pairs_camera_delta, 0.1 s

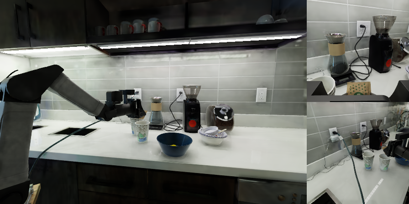R -69 70 720, 59 -9 80, 81 5 -59, 41. Camera 315, -1 -99 -11

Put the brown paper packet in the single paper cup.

position x=+0 y=+0 z=+0 grip=-4
